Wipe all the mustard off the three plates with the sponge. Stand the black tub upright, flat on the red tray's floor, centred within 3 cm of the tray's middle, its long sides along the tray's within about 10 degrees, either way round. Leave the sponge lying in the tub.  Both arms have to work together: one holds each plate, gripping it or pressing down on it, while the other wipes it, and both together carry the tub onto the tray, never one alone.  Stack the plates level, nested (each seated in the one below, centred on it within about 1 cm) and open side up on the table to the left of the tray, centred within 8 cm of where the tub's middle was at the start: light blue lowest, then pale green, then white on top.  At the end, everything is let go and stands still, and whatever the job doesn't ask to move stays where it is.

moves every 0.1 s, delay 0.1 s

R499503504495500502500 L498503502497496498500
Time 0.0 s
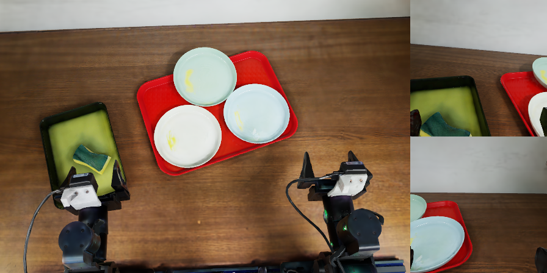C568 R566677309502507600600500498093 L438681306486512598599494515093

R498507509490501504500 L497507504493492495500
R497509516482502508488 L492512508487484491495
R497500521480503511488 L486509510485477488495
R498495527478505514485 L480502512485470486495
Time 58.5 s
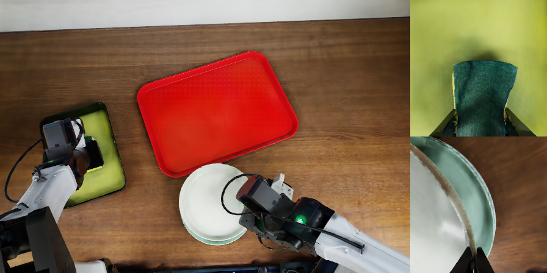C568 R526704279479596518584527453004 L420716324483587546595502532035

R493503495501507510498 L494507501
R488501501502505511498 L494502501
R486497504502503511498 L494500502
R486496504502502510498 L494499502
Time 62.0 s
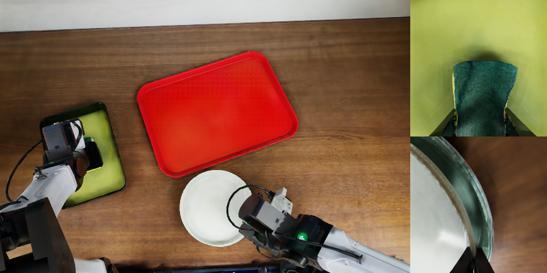C568 R525712276472594521578535448004 L419719324482587546594502533035

hold
R501501501500500500529 L500500500500500500527
R501501501500500500529 L500500500500500500527
R501501500500500500517 L500500500500500500515
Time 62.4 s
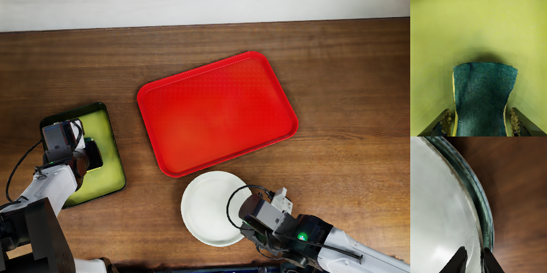C568 R525712276471594521578535448022 L419719324482587546594502533053

hold
hold
R501502500
R502493499502500503500 L500491499502500501500
R502484499504500506500 L500482500504500502500
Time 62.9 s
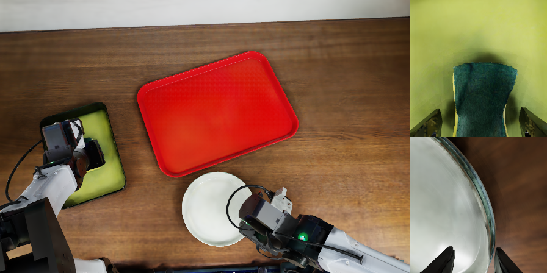C568 R524711277470593522577537448031 L419719324482587546594502533061

R503471498507500510500 L499466501507500503500
R504463498508500512500 L499456502510500503500
R493460506508498507500 L495448499510500502500
R481460515507496501500 L493444495508500500500
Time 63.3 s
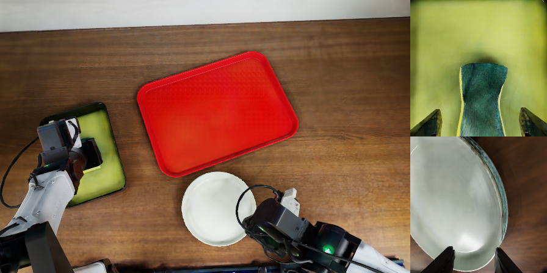C568 R525703276461588528573548451031 L419712323481585549594502533061

R463473529508492493500 L480457476509500498500
R452485538510489489500 L469472460512501495500
R444496544513486487500 L468495449511503494500
R443501545515484486500 L479517447509507492500
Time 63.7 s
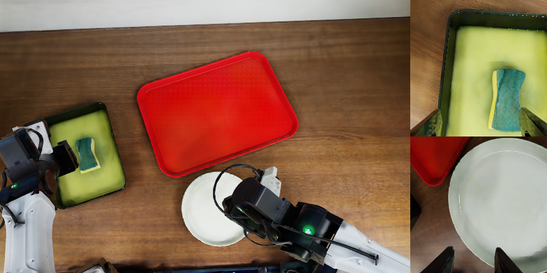C568 R511690287459585534575552460031 L407695314476579557591498541061

R442502546516484486500 L494527463507510492486
R441505547516483485500 L503526478508512494486
R440508547516483485500 L509520491507511495488
R440509547517483486500 L510520493505509495494
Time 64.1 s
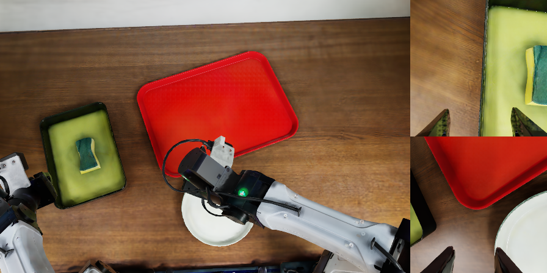C568 R489691304464584541586547479031 L400700301481576562591491540047

R439509546517483486500 L511515497503507495500
R439509546517484486500 L511511498502505496500
R439510546517483485500 L511509499502504497500
R439512545517483484500 L510509498501503497500
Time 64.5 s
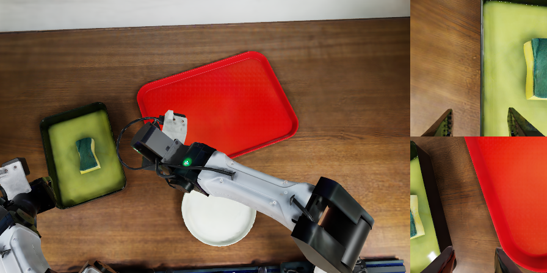C568 R467692321465580549592540500031 L400703300485574565593489535043

R444518541516484484500 L509509497501502496500
R447523538514485484500 L509508497501502496500
R456528531511487485509 L507506498501501497500
R462529525510488487509 L504504500
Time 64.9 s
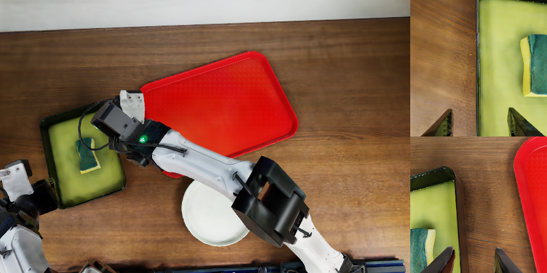C568 R447695337466575557594528519033 L401704300487574566593487534043

R473526517508490489507 L502502500
R480523512506492490500
R489518504504495492500
R495515499502497494500
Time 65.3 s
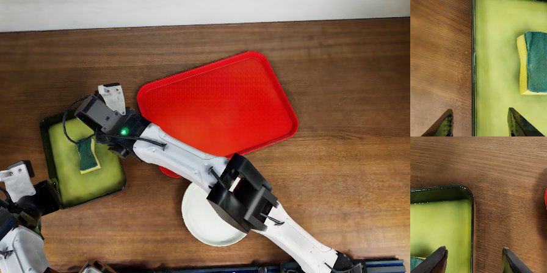C568 R437700344466572560594520529042 L402705300488574566593486533043

R499514496501498495500
R499513495500498495500
R499514495499498496500
R499514495499499496500
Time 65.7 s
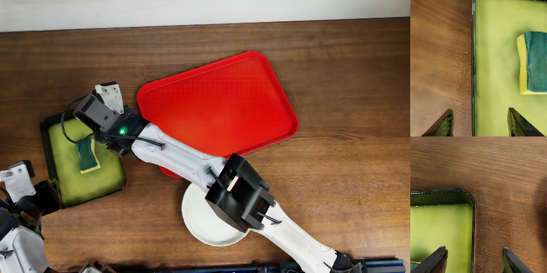C568 R437700345467572561594518530042 L402705300488574566593486533043

R499514495499499496500
R499511495499499497500
R499504497
hold
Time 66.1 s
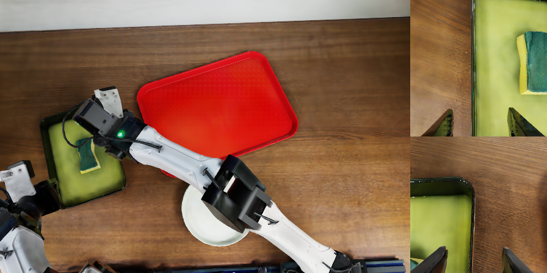C568 R436704344469573560594514531042 L402705300488574566593486533043

R501498501
R501498501
R501498501
R501498501
R501498501
R500498501
R500498501
R500498501
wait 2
R495508504 L497508501
R491517509 L495516502
R490528509 L498524502
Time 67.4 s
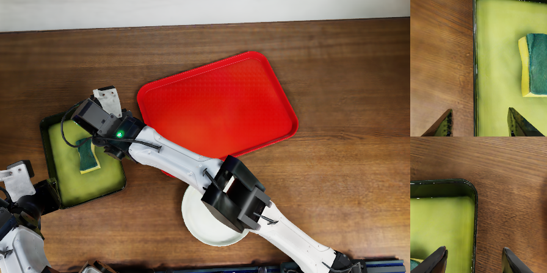C568 R435703344467572561594516532042 L401706301487573567594486533043

R494540506 L500527503
R498538504498500497500 L502523503
R498528504 L504520503
R498514504 L505515504
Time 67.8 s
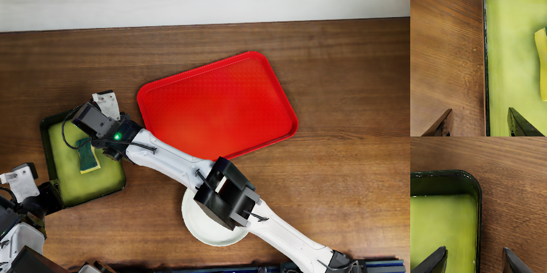C568 R433713346469574560594514532042 L400714302486573567593486534043

R498506504 L504513504
R499504503 L504509503
R500506503 L503505501
R501508502 L503502501
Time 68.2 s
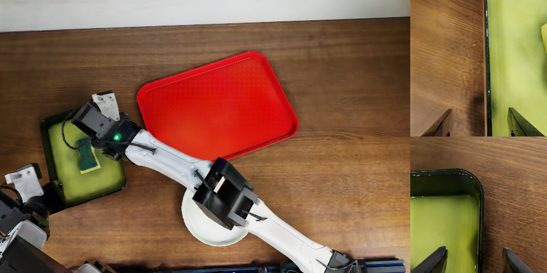C568 R432714346468573560594514532042 L400717302487574566593486534043

R501508502 L502501501
R501508502 L502501501
R501507501 L502501502
R501504501 L502501502
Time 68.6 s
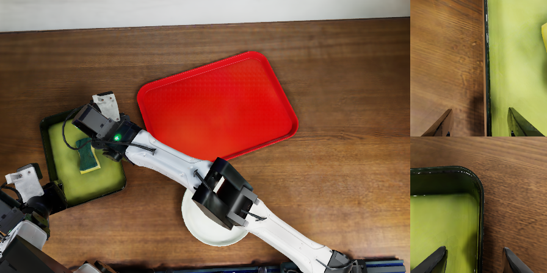C568 R432715346468573560594514532042 L401717302487574566593486534043

R501501501
hold
hold
hold
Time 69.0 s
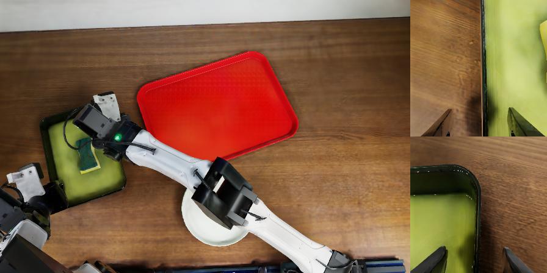C568 R432715347469573560594514531042 L401718302488574566593486533043

hold
hold
R500501499500500500460 L500499500500500500460
R500501499500500500460 L500499500500500500460
R501501499500500500483 L500499500500500500482
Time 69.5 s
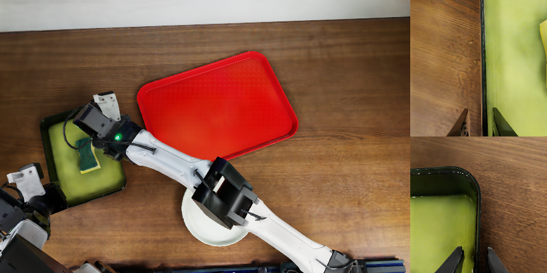C568 R432715347468573561594515531010 L401718303488574566593485534010

R501502499
R501502499
R501501498
R501502498
